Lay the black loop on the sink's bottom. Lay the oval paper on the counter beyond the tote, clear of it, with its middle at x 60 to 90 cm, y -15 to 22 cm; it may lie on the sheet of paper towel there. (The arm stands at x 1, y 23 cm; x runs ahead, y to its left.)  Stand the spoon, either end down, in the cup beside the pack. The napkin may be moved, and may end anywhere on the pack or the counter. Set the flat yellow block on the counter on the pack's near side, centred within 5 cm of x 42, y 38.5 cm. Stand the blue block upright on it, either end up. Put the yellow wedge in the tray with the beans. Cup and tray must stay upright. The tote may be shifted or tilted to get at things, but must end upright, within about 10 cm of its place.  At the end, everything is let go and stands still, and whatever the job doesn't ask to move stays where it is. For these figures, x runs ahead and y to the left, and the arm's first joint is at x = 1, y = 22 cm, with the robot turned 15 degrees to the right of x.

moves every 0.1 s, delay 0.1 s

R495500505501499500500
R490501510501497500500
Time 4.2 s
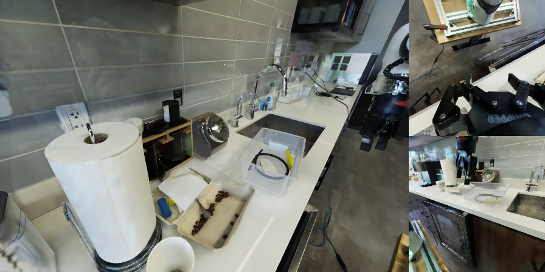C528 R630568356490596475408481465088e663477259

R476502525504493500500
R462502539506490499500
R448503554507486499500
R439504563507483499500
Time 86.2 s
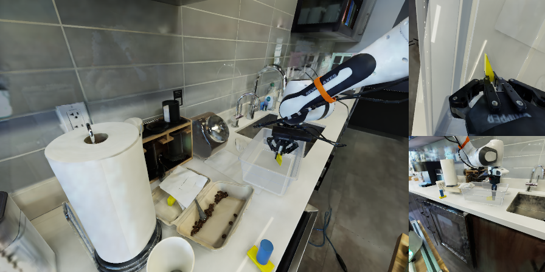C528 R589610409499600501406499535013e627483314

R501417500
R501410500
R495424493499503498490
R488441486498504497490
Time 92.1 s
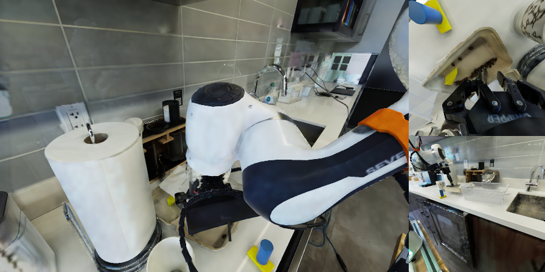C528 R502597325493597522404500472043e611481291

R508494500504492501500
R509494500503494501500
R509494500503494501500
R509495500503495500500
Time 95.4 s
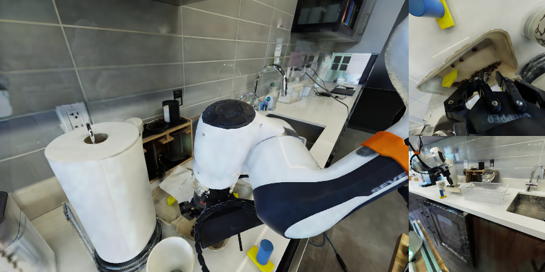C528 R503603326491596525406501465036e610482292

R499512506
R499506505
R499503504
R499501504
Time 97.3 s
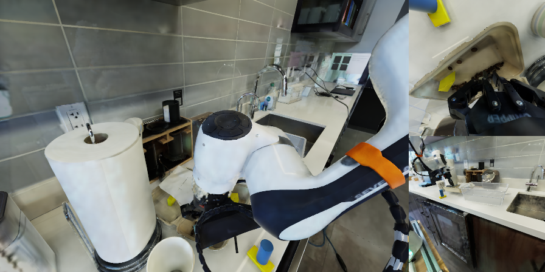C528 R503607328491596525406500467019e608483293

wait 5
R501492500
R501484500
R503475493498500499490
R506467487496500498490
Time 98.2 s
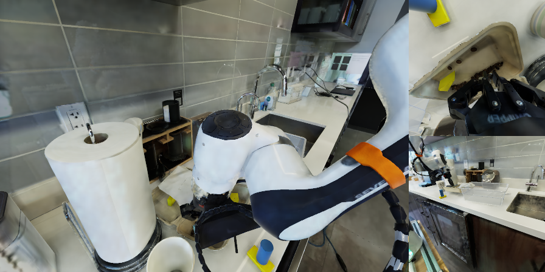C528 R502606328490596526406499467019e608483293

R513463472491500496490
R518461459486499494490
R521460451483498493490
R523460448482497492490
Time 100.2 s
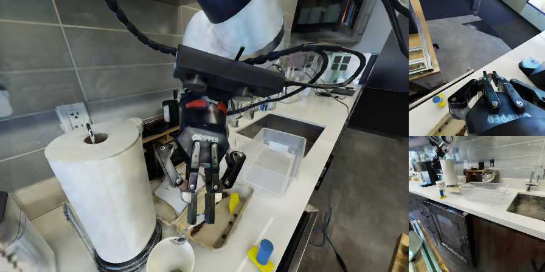C528 R501548285499566425404478482019e612481296

R501483493494497503490
R501484494494497503490
R501488496495497503490
R500492498497498502490
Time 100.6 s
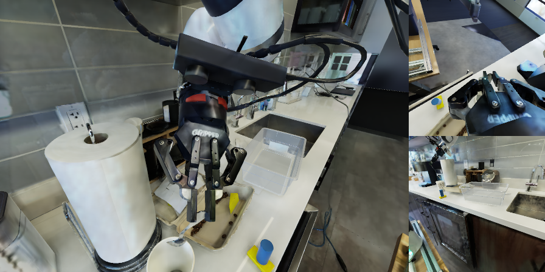C528 R502545283499564423405476481019e612481296

R500497499
hold
hold
hold
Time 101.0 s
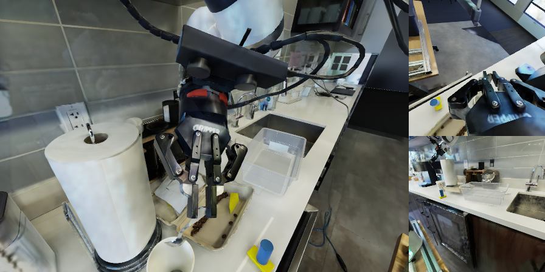C528 R502543283499562422405474480019e612481296

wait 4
R497509500499500499490
R494518500497500499490
R492533500497499499490
R490546501
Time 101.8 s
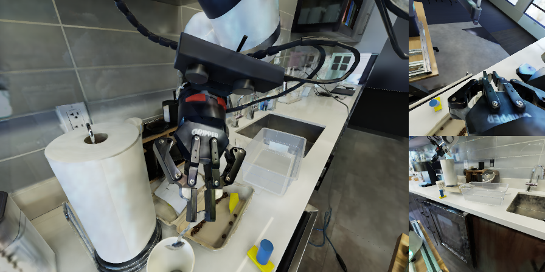C528 R501545283500561421405475480019e611482297

R489554502
R489558502
R492553501
R495548500
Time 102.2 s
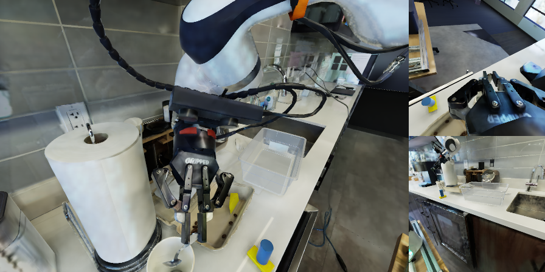C528 R499559284502558419405475480019e605486301

R497537499
R498530498503501501490
R499525498503501501490
R500524498504501501490
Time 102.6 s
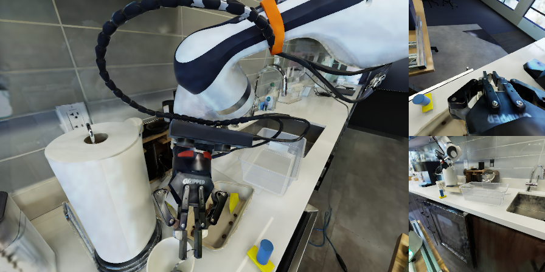C528 R498569284502557418405475480019e602489303

R500524498504501501490
R501524498504501501490
R501519497504501501490
R501515497504501501490
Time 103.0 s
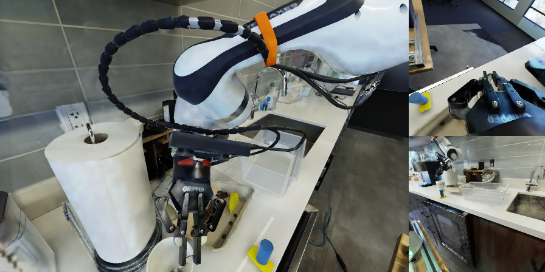C528 R497574285502557418405474480019e601490304

R501511497504501501531
R501509498504501501531
R501508498504501501531
R502508498504501501522
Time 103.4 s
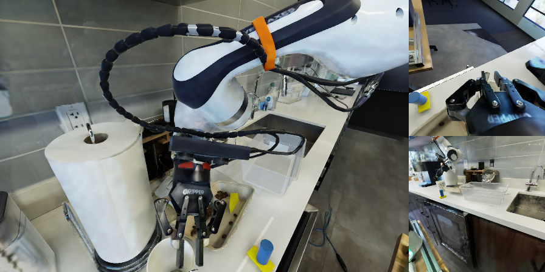C528 R497575284501557418405474480032e600491304

R503507498503501500514
R504504498502500500505
R505501500
R504499502
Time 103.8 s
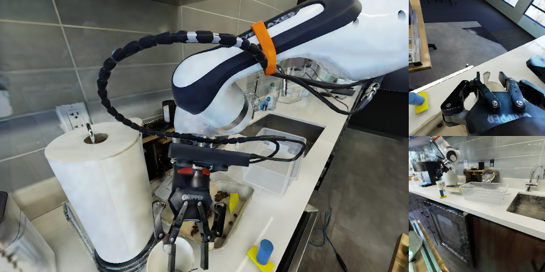C528 R497577283501558419405474481051e600490303

R503498503
R502499502
hold
hold
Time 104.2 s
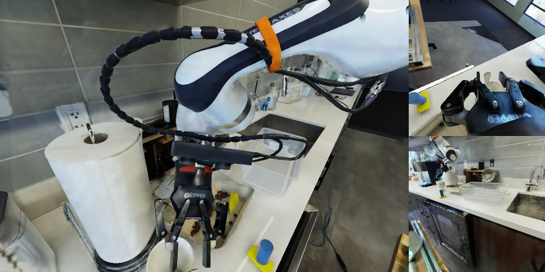C528 R497577284500559419405474481051e601490303

hold
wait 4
R499494507
R499488514
R499479523503501500500
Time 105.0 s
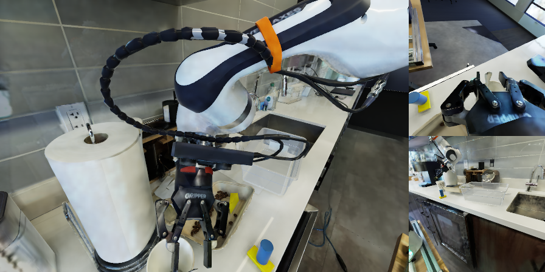C528 R498577284500560420405474480051e601489302

R499471530506501501500
R501466536514503502500
R502464538521506503500
R502467536524508503500
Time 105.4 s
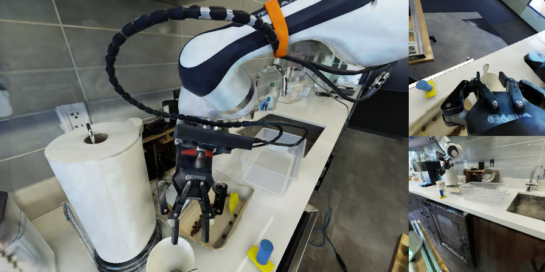C528 R497572294497567426406473479051e604487302

R501471531525509503500
R503480520520508502500
R504489513515507501500
R504497506508505500500
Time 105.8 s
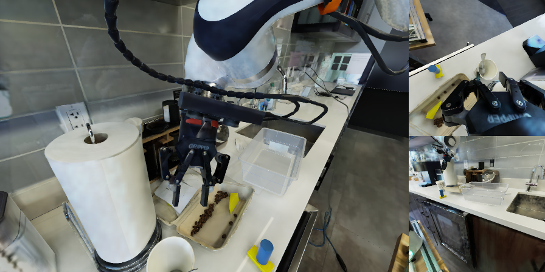C528 R496563304489582444406472478051e611482297

R504502503504504499500
R503503501502504498500
R502503500501503498500
R501502499500503498500
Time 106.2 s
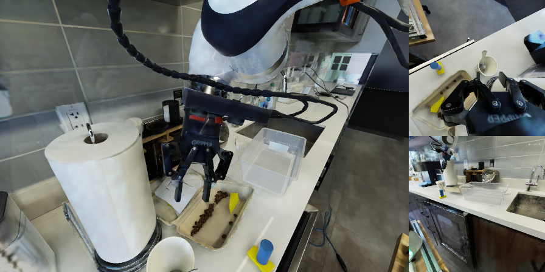C528 R497562305487585449406473478051e614480295

R501501499500503498500
hold
hold
hold
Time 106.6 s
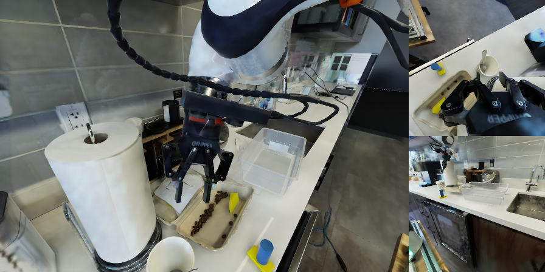C528 R497563305487585449406474480051e614480295

hold
hold
hold
hold
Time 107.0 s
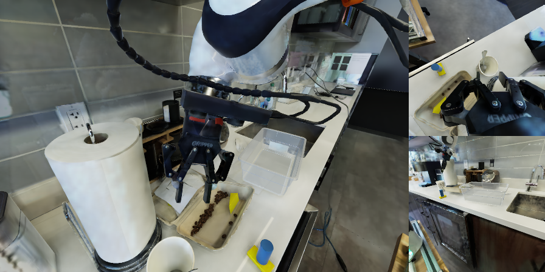C528 R497563305487585449405474480051e614480295

hold
hold
hold
hold
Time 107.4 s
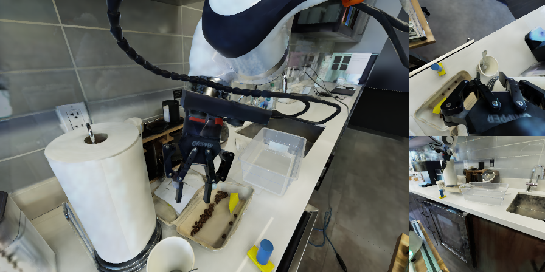C528 R497563305488585449405474480051e614480295

hold
hold
hold
hold
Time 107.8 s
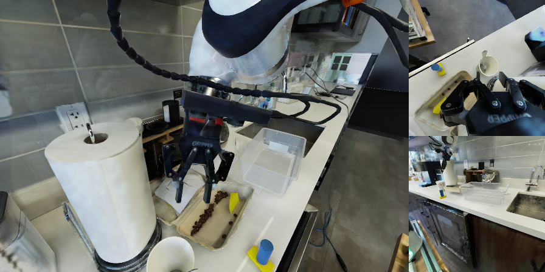C528 R497563305488585449405474480051e614480295

hold
hold
hold
hold
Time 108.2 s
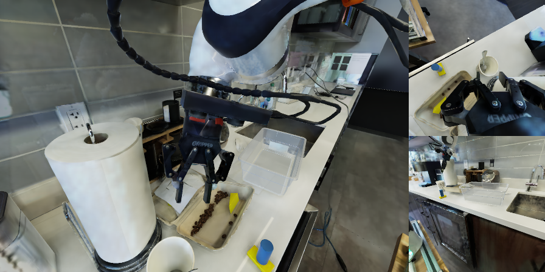C528 R497563305488585449405474480051e614480295

done
